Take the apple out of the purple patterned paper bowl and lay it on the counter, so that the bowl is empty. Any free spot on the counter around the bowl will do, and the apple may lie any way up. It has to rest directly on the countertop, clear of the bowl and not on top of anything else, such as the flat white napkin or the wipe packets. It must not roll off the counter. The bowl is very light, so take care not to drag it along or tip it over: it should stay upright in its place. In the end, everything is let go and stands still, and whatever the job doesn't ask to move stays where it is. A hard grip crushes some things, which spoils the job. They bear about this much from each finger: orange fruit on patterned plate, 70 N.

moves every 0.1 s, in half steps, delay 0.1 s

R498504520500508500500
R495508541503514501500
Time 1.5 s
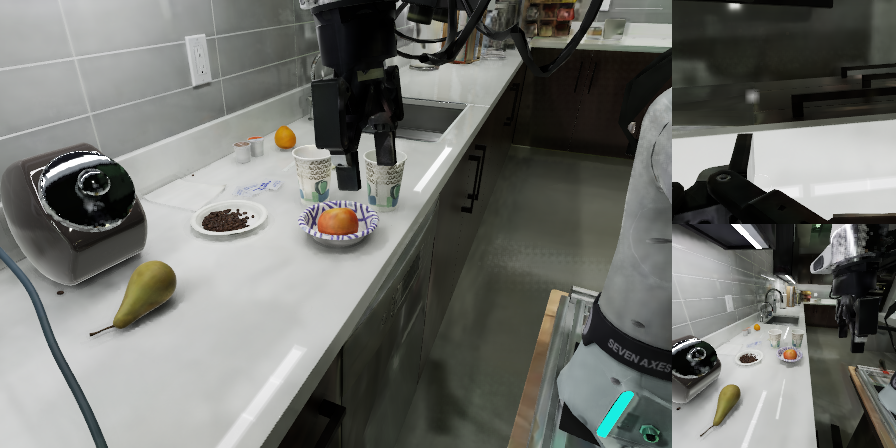C529 R508551357510598486452492413088e614462333

R491516583506528501500
R487524616507540500500
R485532646509550499500
R482540661511556498500
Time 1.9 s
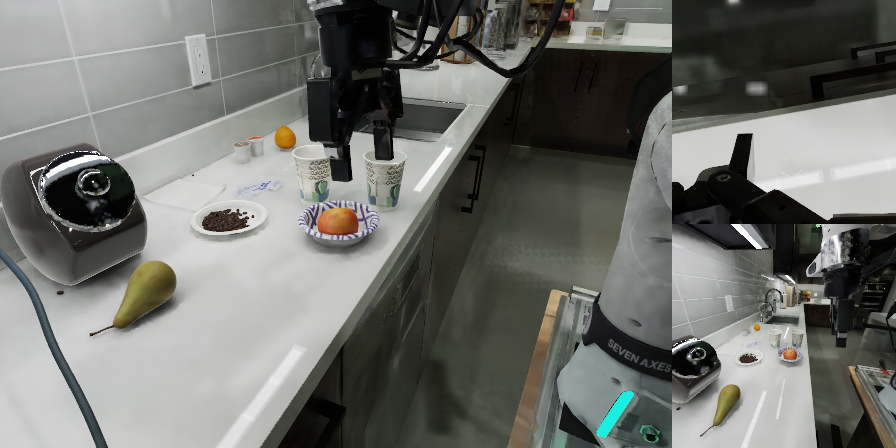C529 R507553371506599487439493421088e610461334

R479544671511560498500
R475546673511562498500
R473550672511562498500
R473554672511562498500
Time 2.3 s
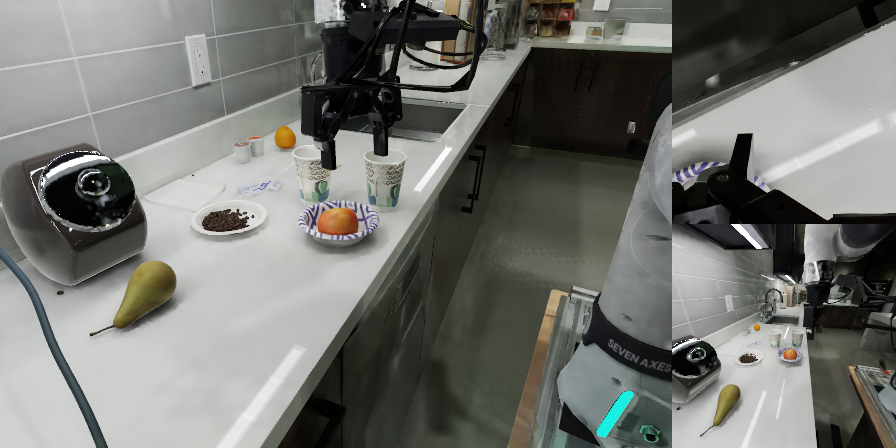C529 R505561395502600491418496443088e599458339

R472564668510562496500
R471574666510562496500
R474584648510558496500
R473592632510556496500
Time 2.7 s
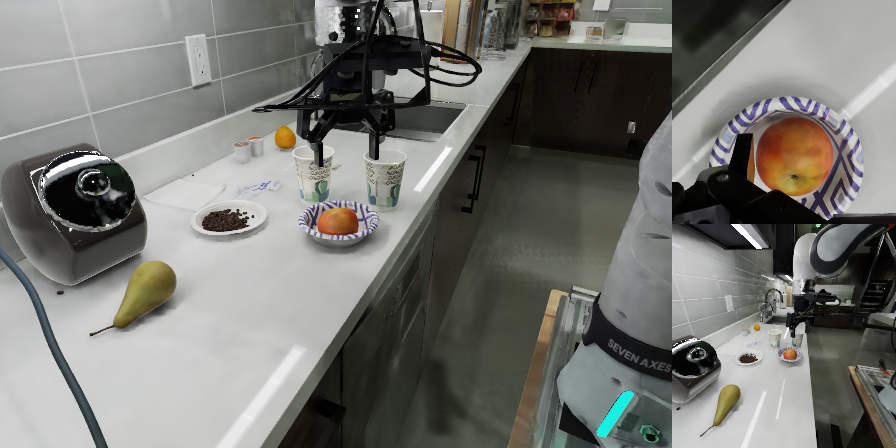C529 R503571419499600495404497471088e586457349

R480592600508548497500
R483586574508540497500
R487566548505530497500
R489548532505522497500
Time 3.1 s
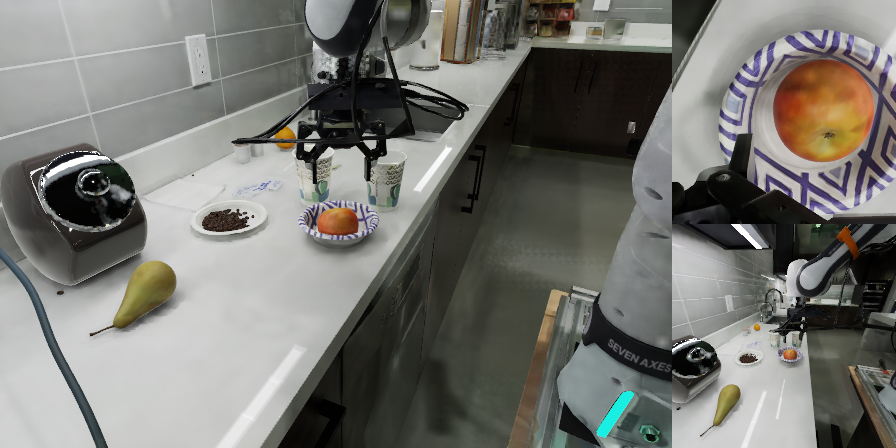C529 R501586430499600498400499491088e576458360

R490522522504514500500
R493506519504510500500
R496496517504506500500
R498494515503504498500
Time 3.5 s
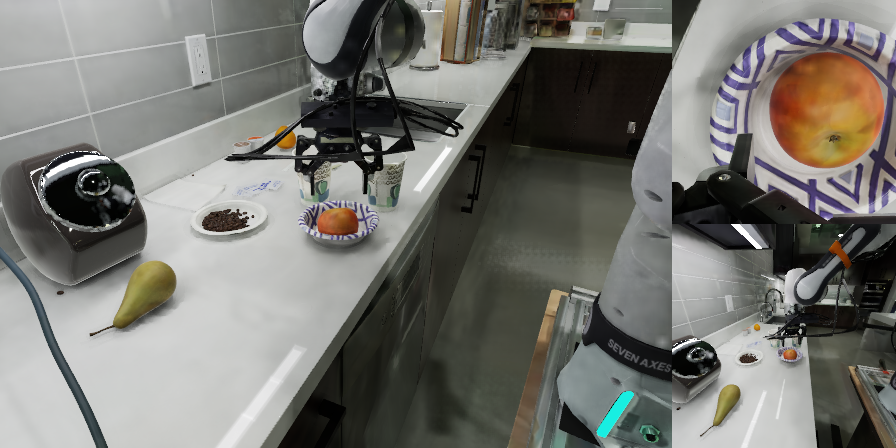C529 R500589431499600499400499496088e573459363

R497494514
R498494513
R499496510
R500500507
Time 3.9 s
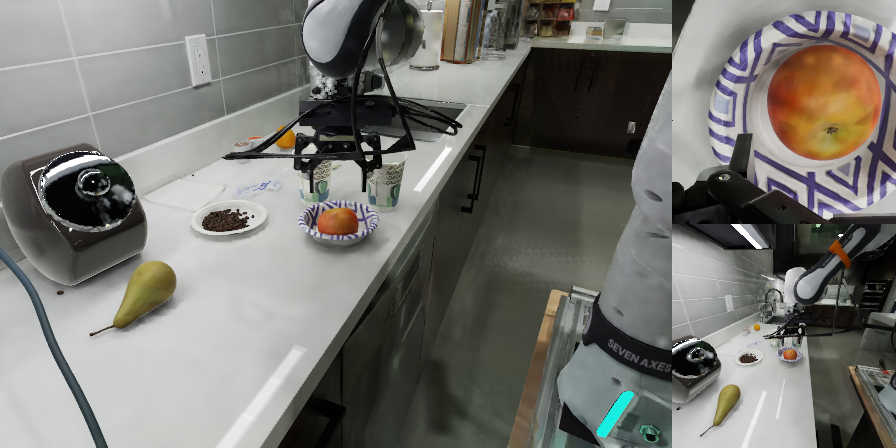C529 R500588432499600500400499497088e573459363

R502502503
hold
hold
hold
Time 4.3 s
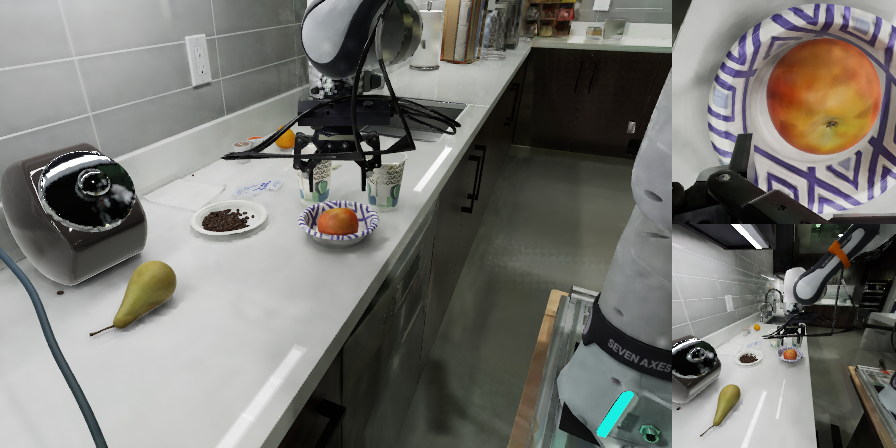C529 R500589433499600501400499497088e573460363

hold
hold
hold
R500512496500504500500
R497526495500506500500
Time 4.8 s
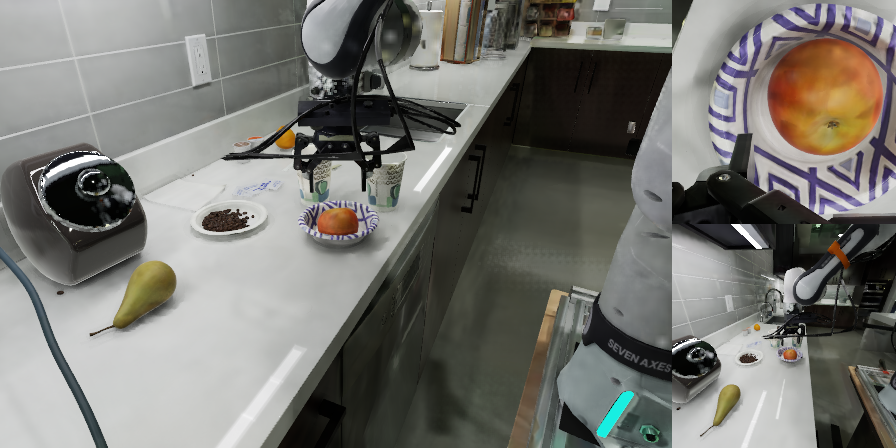C529 R500589433500600500400500498088e572460364

R496546493500508500500
R494560494501510502500
R492568495502506503500
R492570495
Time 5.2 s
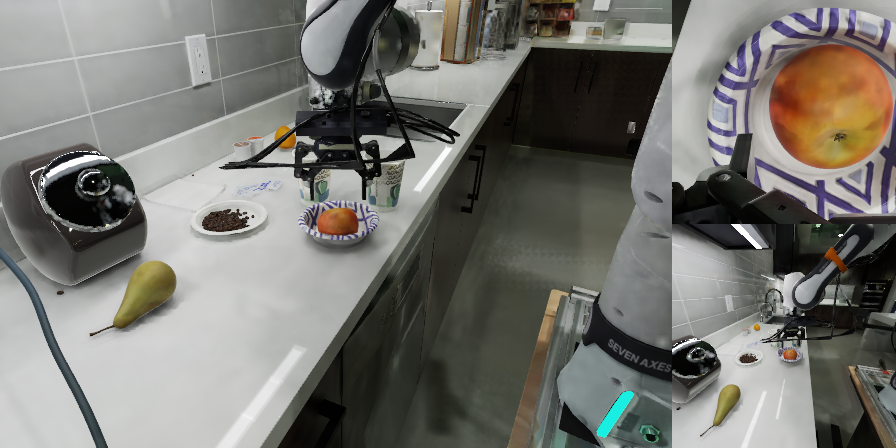C529 R500595433501600499400501502088e570461366

R494562494
R496556493
R496542493
R497532492
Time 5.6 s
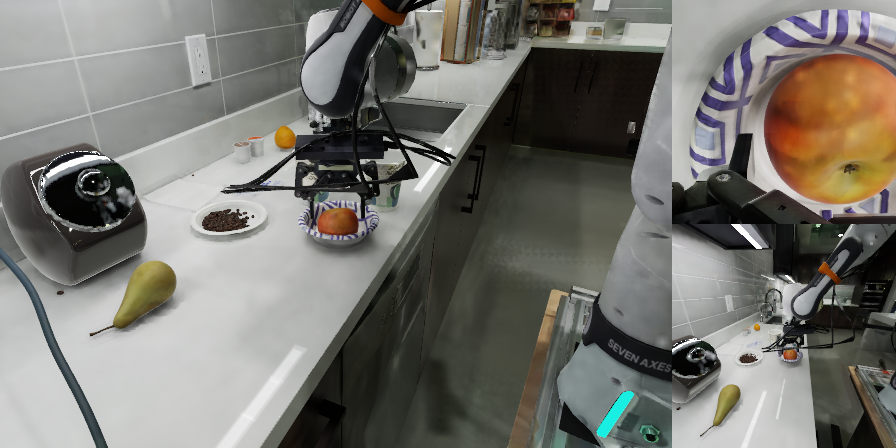C529 R500604433501600499400501502088e566463370

R497520492
R497510492
R499504494
R499502494
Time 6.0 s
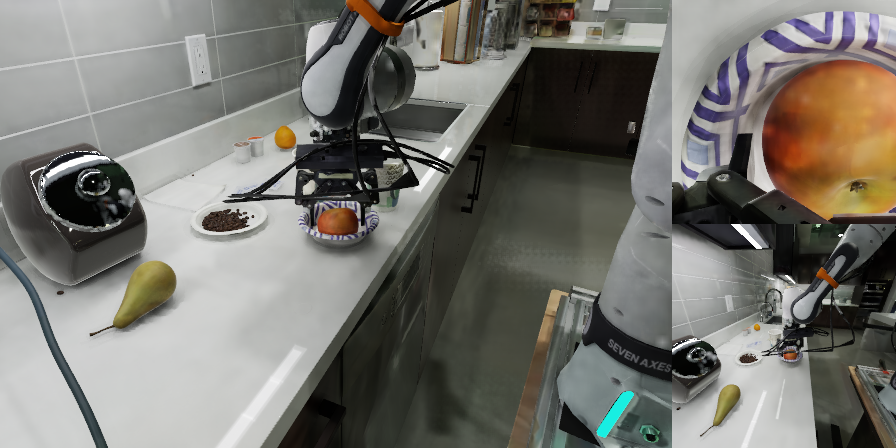C529 R500606433501600499400501502088e564464372

R499502494
R499502491
R499500491
R500496493
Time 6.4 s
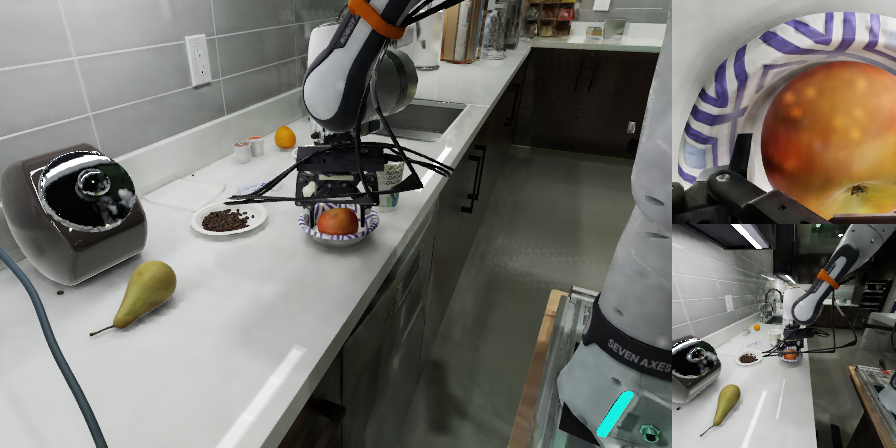C529 R500607432500600500400499503088e564464372

R500494496500500500460
R501494497500502500460
R502494499500502500460
R502496499500500500460
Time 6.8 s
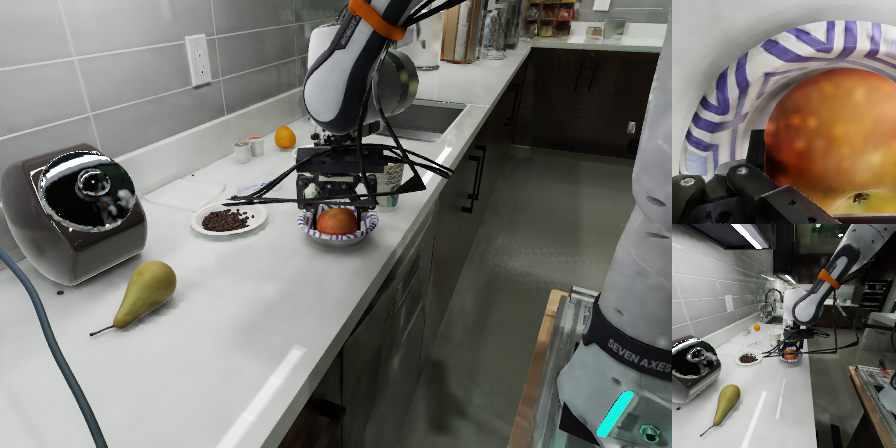C529 R499606432499600501400499503070e564464371

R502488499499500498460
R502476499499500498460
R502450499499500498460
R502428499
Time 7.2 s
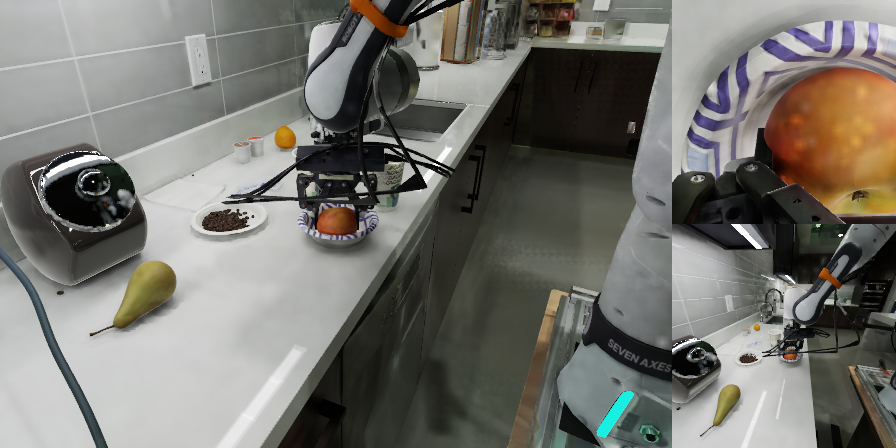C529 R499605432499600501400499503070e566463369

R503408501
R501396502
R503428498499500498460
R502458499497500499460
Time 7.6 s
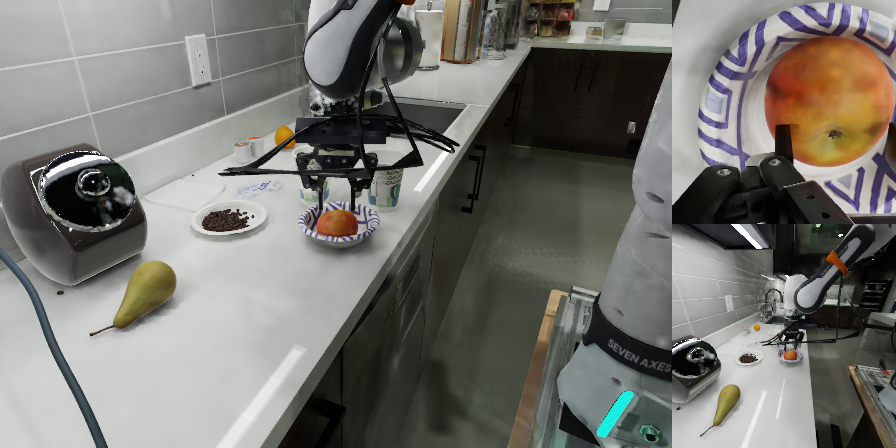C529 R499591432498600502400498503044e571460364

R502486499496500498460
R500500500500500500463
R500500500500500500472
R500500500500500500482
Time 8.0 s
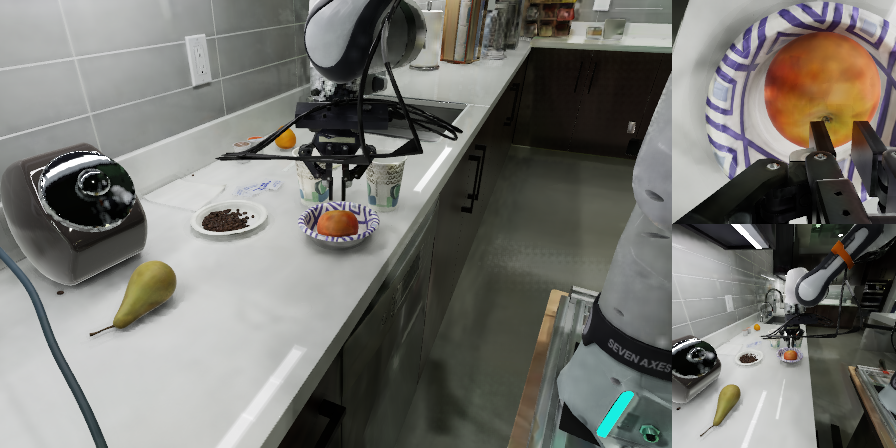C529 R500589432498600502400498503008e574459362

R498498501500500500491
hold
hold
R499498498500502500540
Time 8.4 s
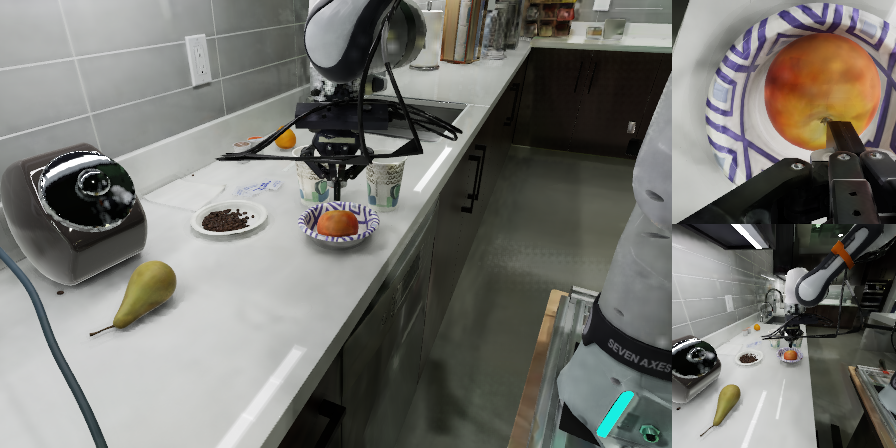C529 R500589432498600502400498503000e574459362

R501498494499504498540
R501498490497506499540
R503498489496506498540
R503498489496504498540
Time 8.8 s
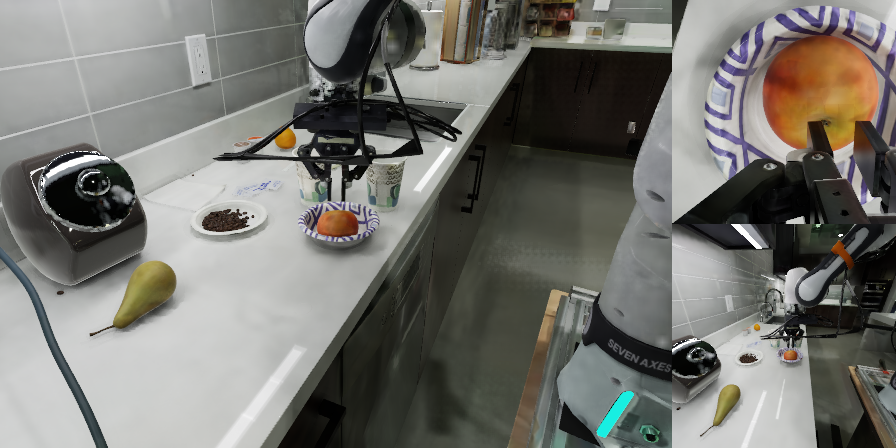C529 R499589431498600502400498505029e573459362

R503498489496504498540
R502498492497502499540
R503498493497502499540
R501496494497502499531
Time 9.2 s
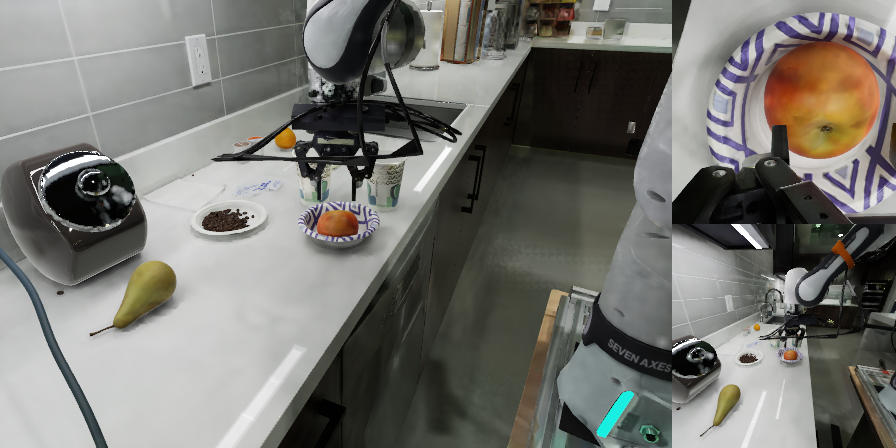C529 R499589430499600501400499506065e573459362

R501496494497502499522
R501496494497500499514
R501496494497500499505
R501498497
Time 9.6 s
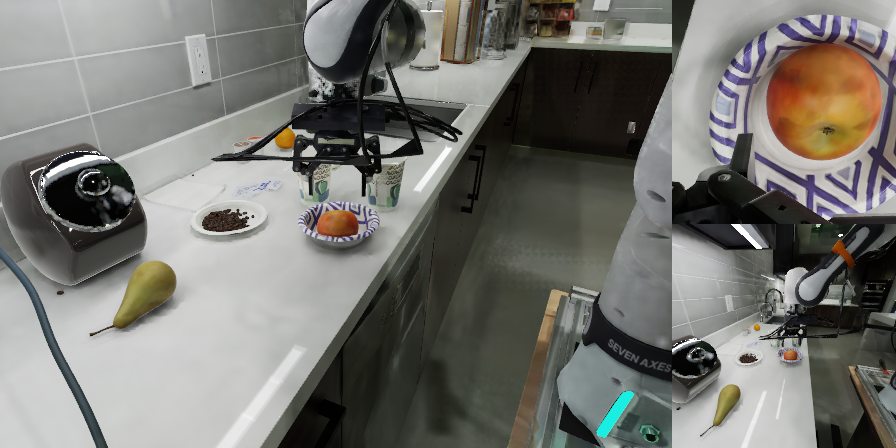C529 R500589430499600501400499507088e574459362

hold
hold
hold
hold
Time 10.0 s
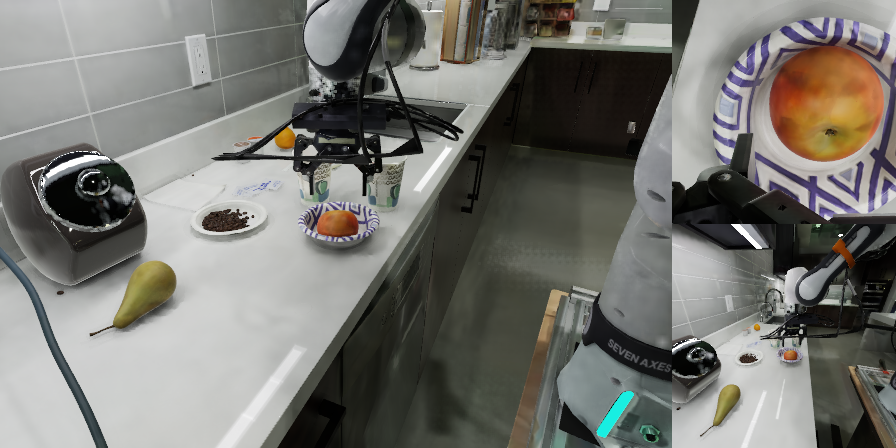C529 R500589430500600500400500507088e574459362

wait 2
R497512502
R495524503
R493544504
R493562504
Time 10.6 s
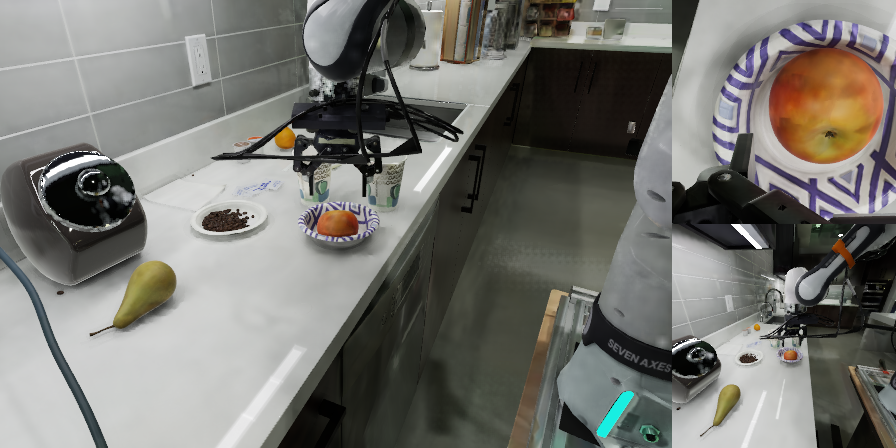C529 R500590429500600500400500507088e573459362

R493556507
R493558507
R493554507
R493546507
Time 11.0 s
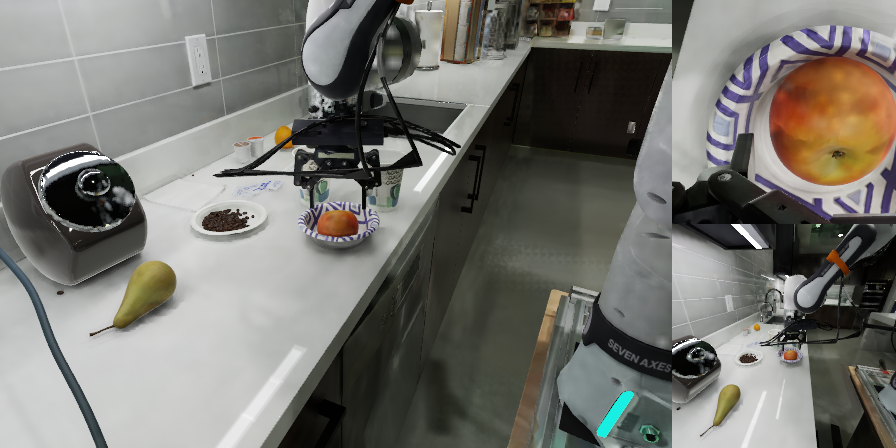C529 R500597429501600499400501507088e570461365

R494544506
R494538506
R494536506
R494532506
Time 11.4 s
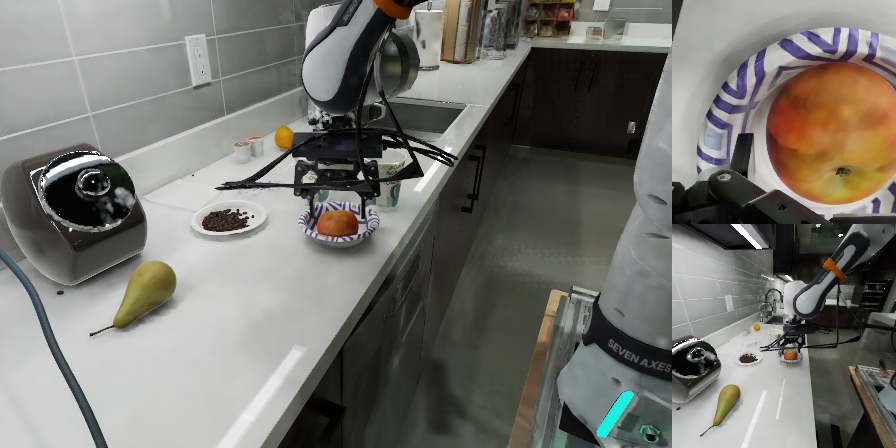C529 R500601429501600499400501507088e567462368

R496532505
R498532504
R499526503
R498522504
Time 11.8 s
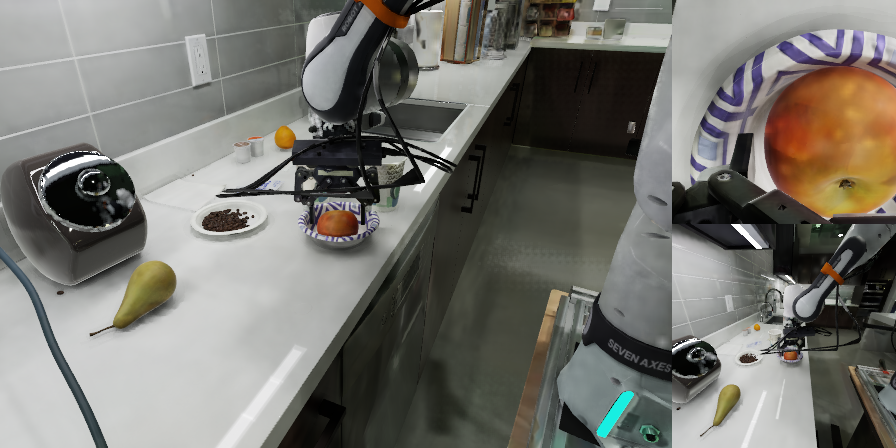C529 R500604429501600499400501507088e566463369

R498516504
R496514505
R496512505
R496512505
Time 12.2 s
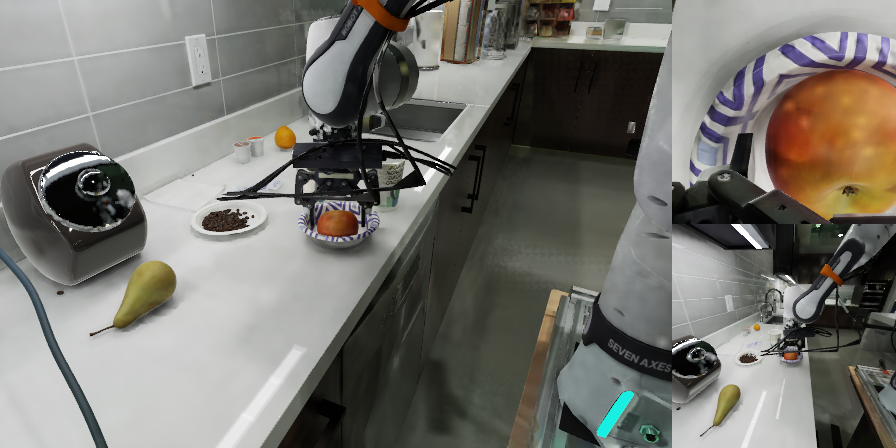C529 R500604429500600499400500507088e566463369

R498512504
R499510503503498501460
R501506502503498501460
R501504502500498500460
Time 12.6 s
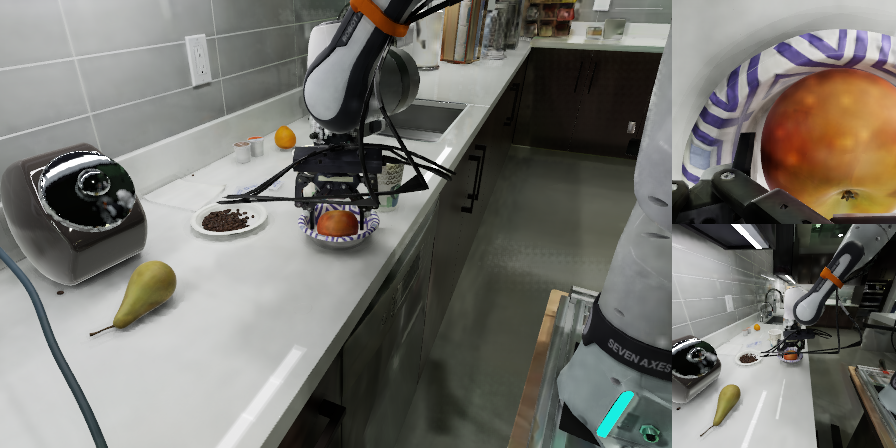C529 R499606430499600500400499507076e565463370

R501502502500498500460
R502504499500498500460
R503504501500498500460
R502504499500498500460
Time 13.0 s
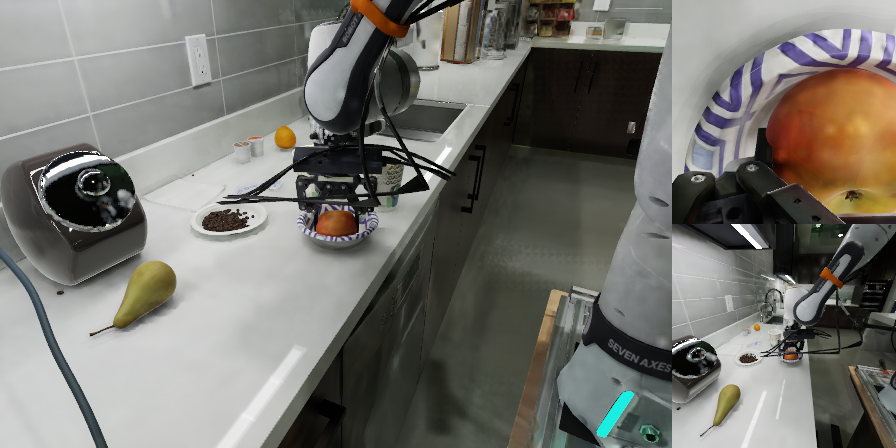C529 R499606430499600500400499507070e565463370

hold
hold
hold
hold
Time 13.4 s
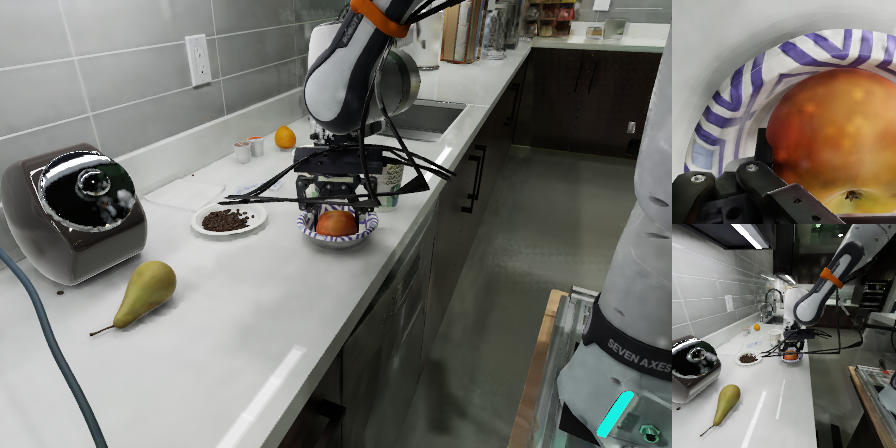C529 R499606430499600500400499506070e565463370

hold
R502496499
R502490499
R502478499
R502466499
R502450499
R502432499
R503418498
R503408498
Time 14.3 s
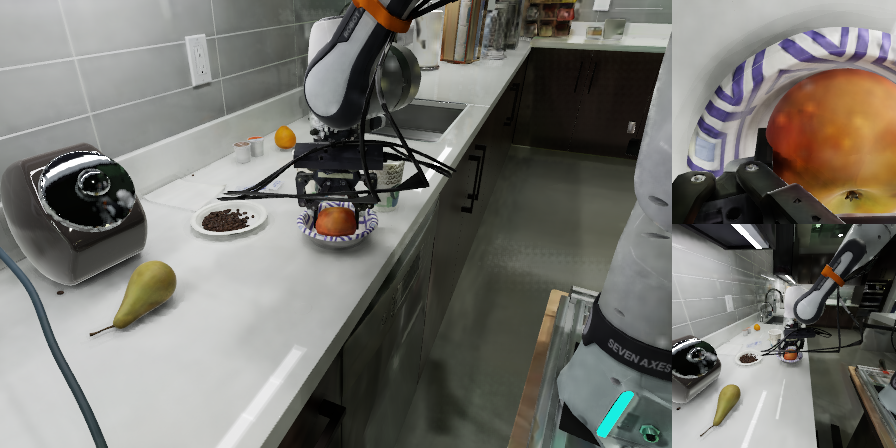C529 R499602430499600501400498506070e567462368

R503410498
R503416498
R503436498
R502452499
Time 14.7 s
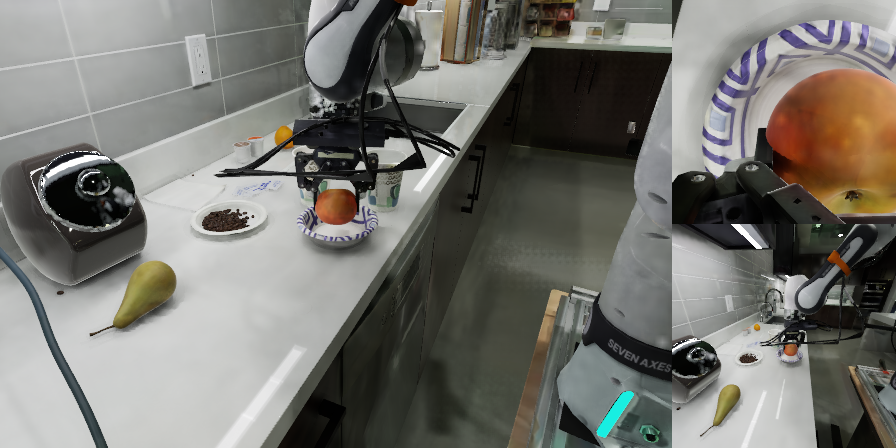C529 R499593430498600501400498506070e571460364

R502466499
R502474499
R502474499
R502474499
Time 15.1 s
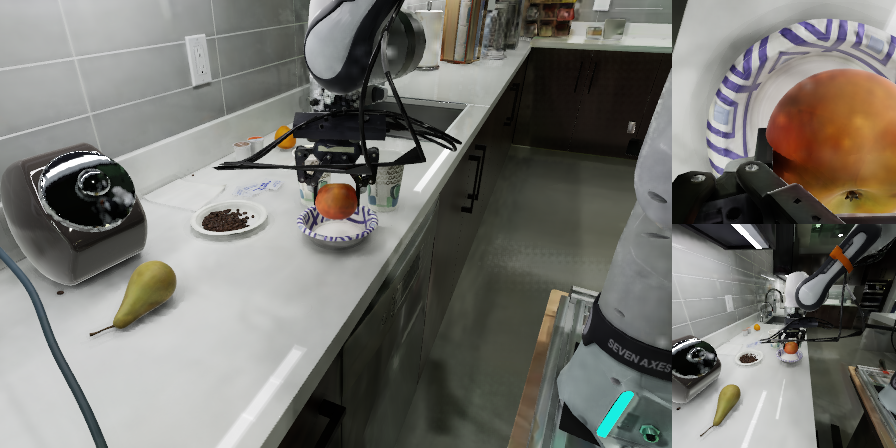C529 R500592430498600501400498506070e572460363

R500476500
R500480500
R499490498
hold
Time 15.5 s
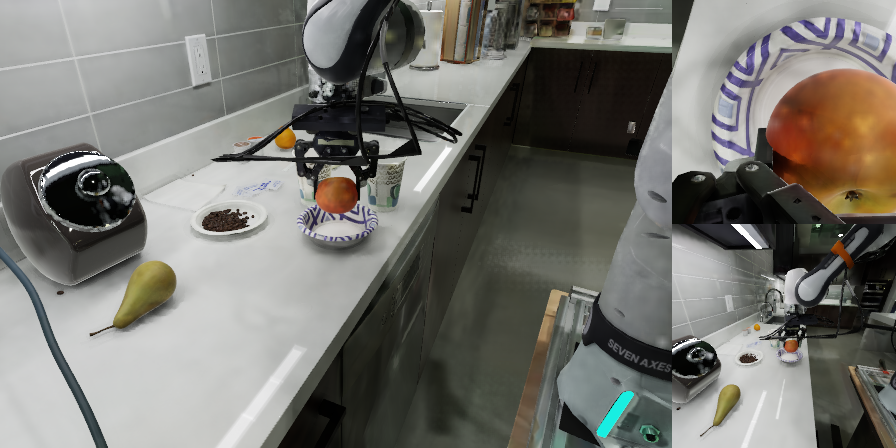C529 R500589430499600501400499506070e573459362

hold
R500504500
R500504500
R500504500
R500504500
R500504500
R500504500
R500504500
R500504500
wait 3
